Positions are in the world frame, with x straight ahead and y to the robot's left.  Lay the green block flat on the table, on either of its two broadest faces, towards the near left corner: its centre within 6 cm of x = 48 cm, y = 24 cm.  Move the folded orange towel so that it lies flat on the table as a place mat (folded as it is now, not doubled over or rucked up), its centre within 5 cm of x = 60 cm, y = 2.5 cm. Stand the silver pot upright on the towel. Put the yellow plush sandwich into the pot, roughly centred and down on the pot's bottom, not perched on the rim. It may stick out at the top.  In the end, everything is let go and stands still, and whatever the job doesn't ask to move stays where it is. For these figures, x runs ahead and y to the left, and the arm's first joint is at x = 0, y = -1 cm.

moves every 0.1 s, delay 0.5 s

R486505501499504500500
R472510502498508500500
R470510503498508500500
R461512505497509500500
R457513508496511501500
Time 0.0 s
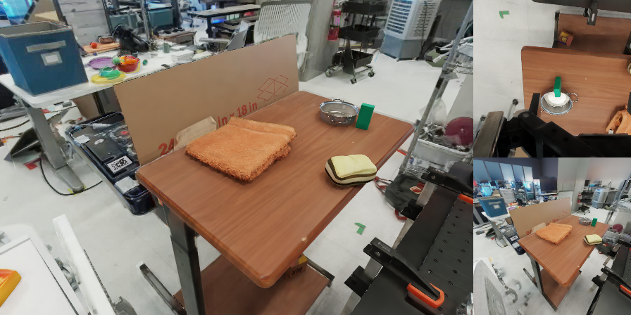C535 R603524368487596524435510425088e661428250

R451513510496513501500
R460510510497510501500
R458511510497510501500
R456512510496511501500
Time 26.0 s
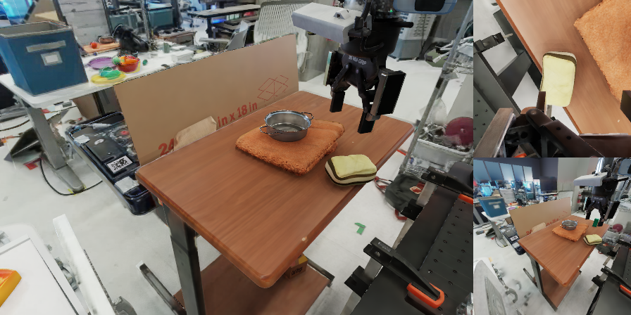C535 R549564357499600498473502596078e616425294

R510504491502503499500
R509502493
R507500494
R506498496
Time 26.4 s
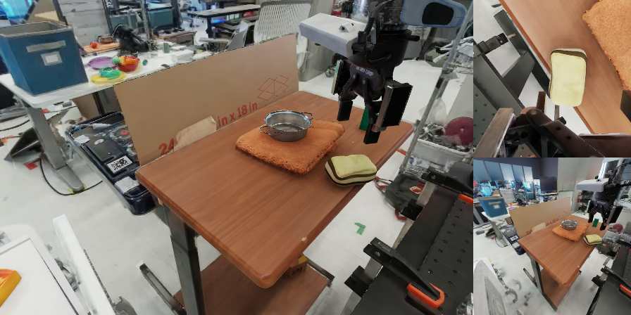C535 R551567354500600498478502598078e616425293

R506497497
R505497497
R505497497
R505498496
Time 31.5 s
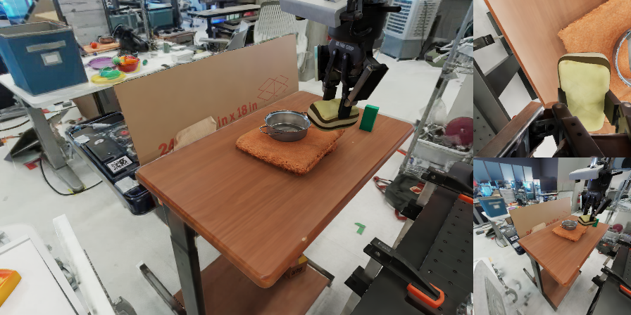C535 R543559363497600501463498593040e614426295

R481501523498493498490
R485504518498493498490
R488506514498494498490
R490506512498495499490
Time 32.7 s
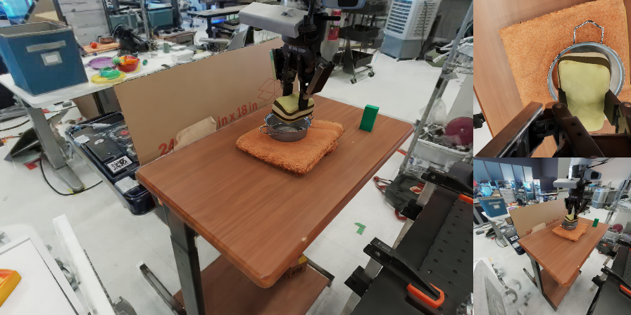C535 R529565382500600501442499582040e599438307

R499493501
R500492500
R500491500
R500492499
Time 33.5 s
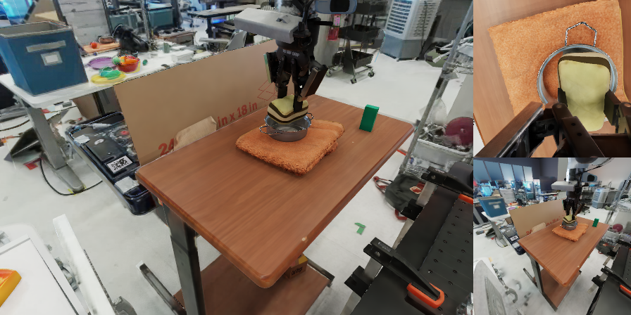C535 R527567384500600501440499580040e597440309

R502498499
R502498499
R502498499
R502499499
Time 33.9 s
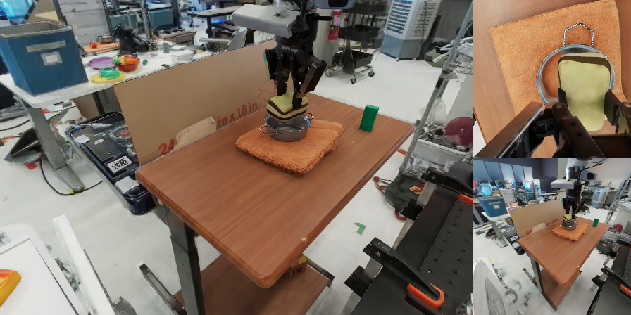C535 R527565384500600500440500580040e597440309

R502500498
R502501498
R502501498
R501501499
R501500499
hold
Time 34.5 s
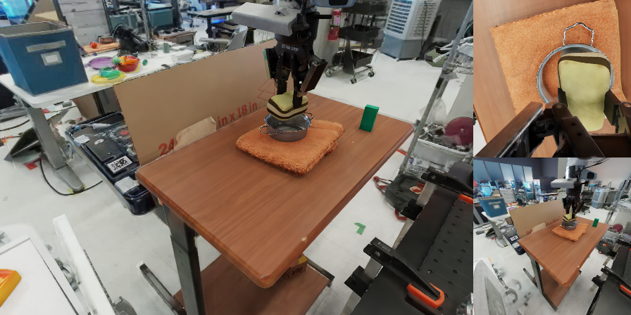C535 R527565384500600500440500580040e597440309

hold
R499508501
R499515501
R498520502
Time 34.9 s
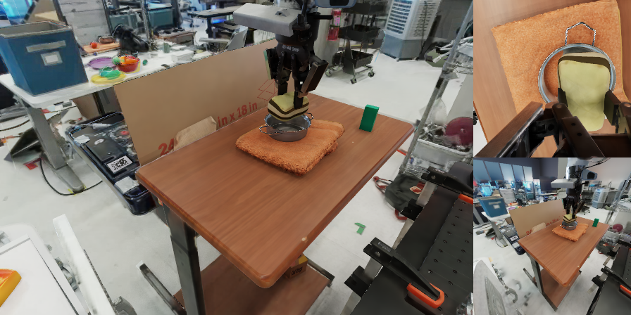C535 R527565384501600500440501580040e597439309

R496520504
R494521506
R493520506
R493519507
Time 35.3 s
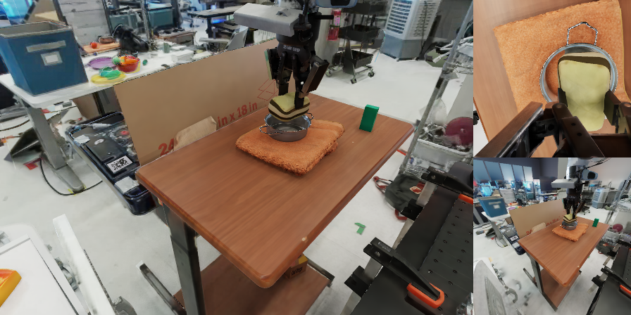C535 R528565383501600499440501580040e597439309

R493519507
R492518507
R492518506
R493515506
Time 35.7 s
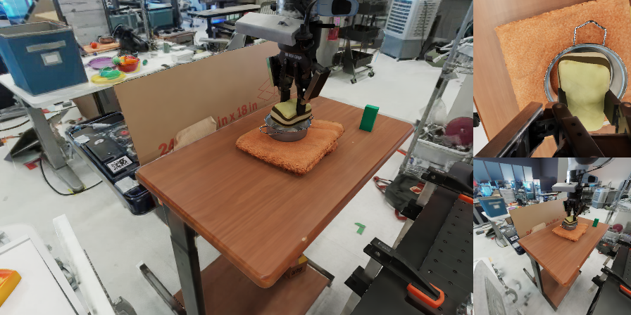C535 R529569383501600499440502580040e597440310

R493513506
R493511506501500502525
R492509506501500502525
R493509506501499501525
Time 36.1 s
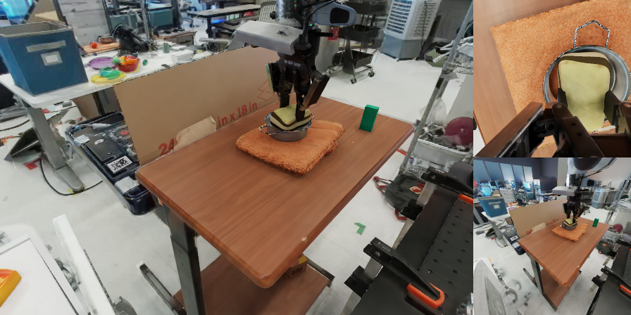C535 R529572383501600499440502580040e595441310

R493508506501499501519
R494508506501500501510
R494506505
R495503505
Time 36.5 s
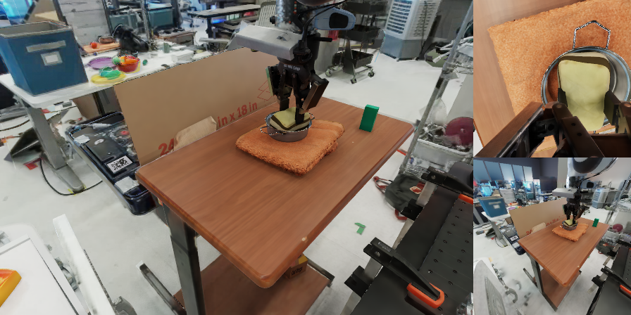C535 R529573383501600499440502580043e595442311

R497500503
R498499502
hold
hold
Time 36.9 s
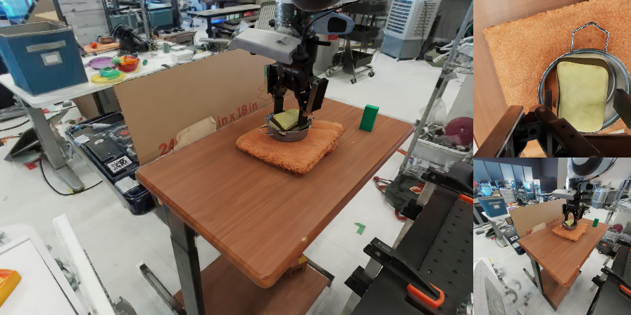C535 R528575383500600500440501580066e594443311

hold
R501499498
R501499498
R501499498
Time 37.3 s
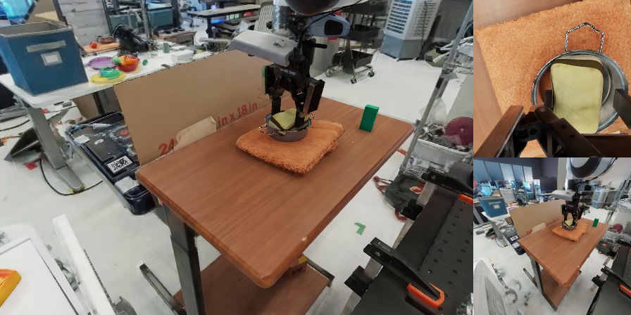C535 R527576385500600500440500580065e593444312

R501499499
R501499499
R501499499
R501499499
R501499499
R501499499
R501499499
R501499499
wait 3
R501485500
R501472500
R508456501504497497500
R516446503508494493500
R532455505512492490500
R544469505514491488500
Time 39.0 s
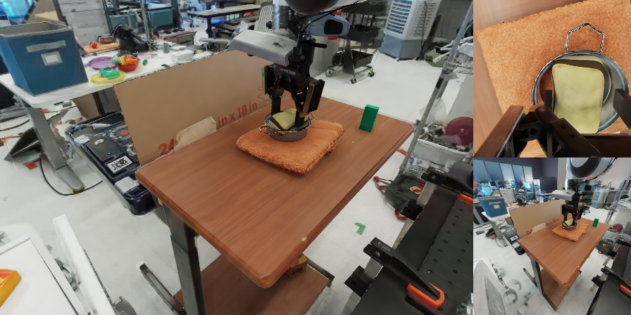C535 R527576384500600500440500580065e594444312

R545485502512492489500
R550495501512492489500
R550499503512492490500
R545500503512492491500
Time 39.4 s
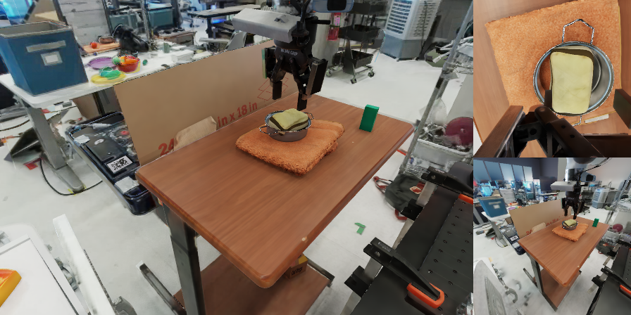C535 R528565386503600503437500578065e597440309

R544500503513491492500
R545500503513490492500
R540500502512490493500
R540500501512490494500
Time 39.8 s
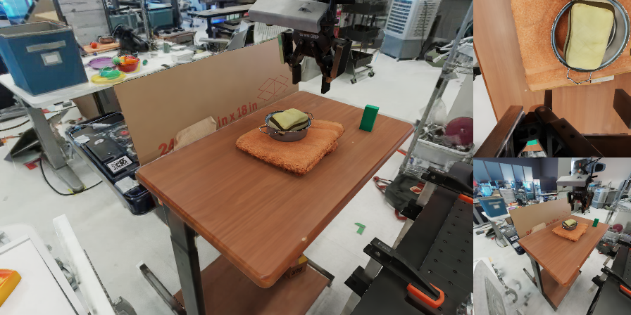C535 R540559389514598514431500573065e601435304

R538501501512490494500
R535501500511490495500
R524502496508492497500
R515507496506493499500
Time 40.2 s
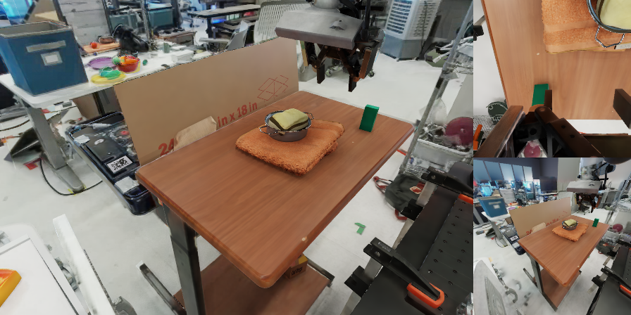C535 R554559392524593526426501567065e605432302

R509510497505493499500
R507512498504493499500
R505513499504494500500
R503514499503494500500
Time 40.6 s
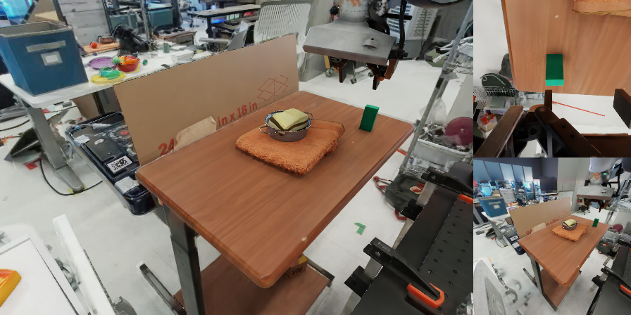C535 R567559395531587538422501562065e608430300

R501514499503495500500
R500515499503495500500
R500515500503495500500
R500515500502494500500
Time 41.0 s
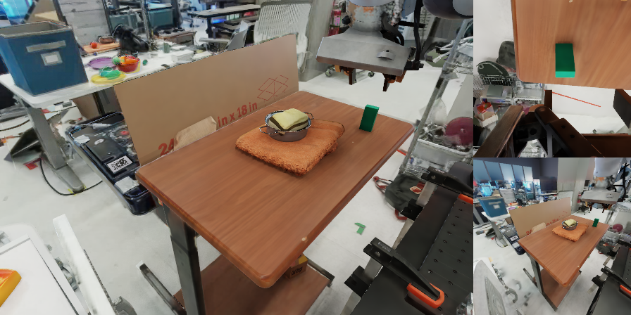C535 R572560396533584543420501559065e609429300

R498513499501495501500
R496511497501495501500
R495509496501496502500
R494508496501496502500
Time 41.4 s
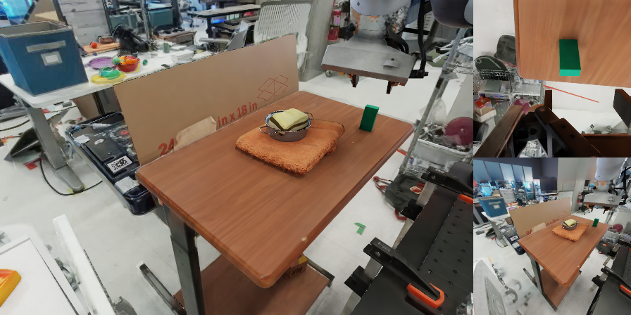C535 R574562397534583545419501558065e608430300

R494507496500496502500
R494507496500496502500
R496507496500497501500
R498505497
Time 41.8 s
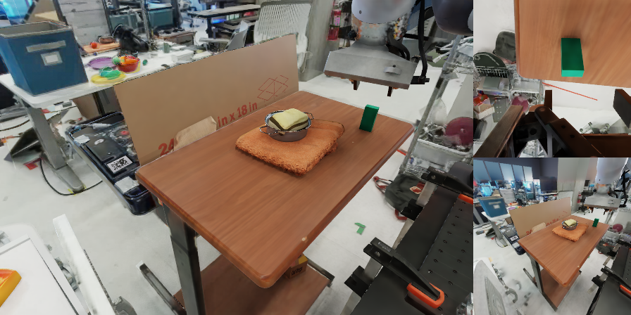C535 R576563397534582547418502557065e607431301

R499503498
hold
hold
hold
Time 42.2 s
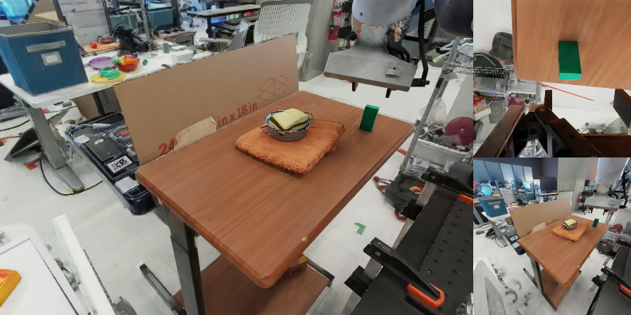C535 R575564397532582548417501555065e607431301

hold
hold
R503510504500503500500
R507521507500505500500
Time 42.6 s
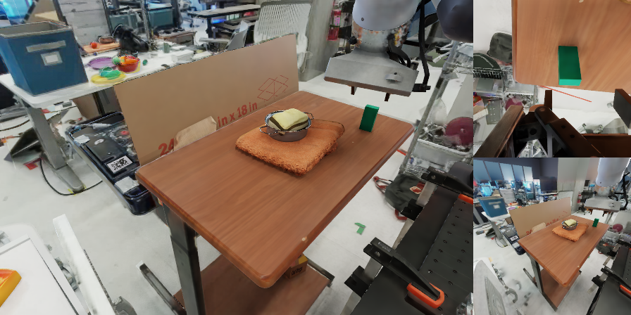C535 R574566396531582548416500554065e606431301

R510533510500506500500
R511540513500505500500
R509538515500504500500
R507533516
R503521514
R500512511
R498506509
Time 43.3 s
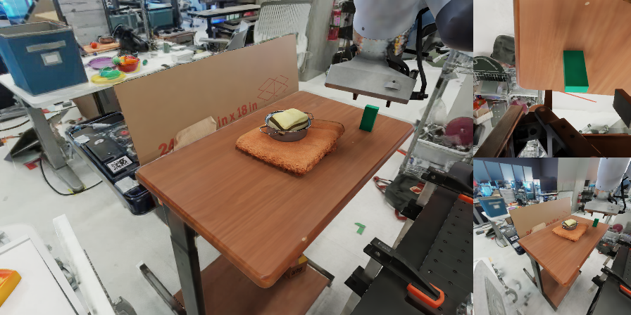C535 R576569396533582547418500557065e604432302

R498503508
R498502507501500500460
R499501506501500500460
R499501506501500500460
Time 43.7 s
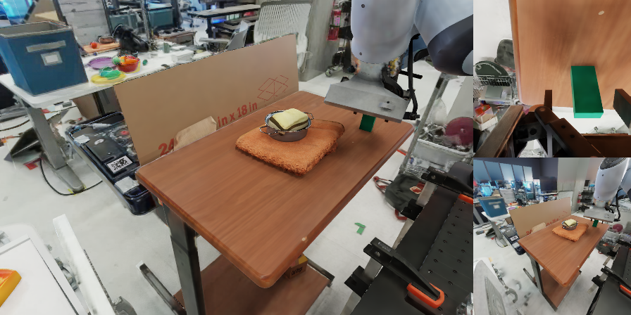C535 R580579398534582545420501560065e598438307

R499501506500500500460
R499502506500500500460
R499502505500500500467
R499502503500500500472
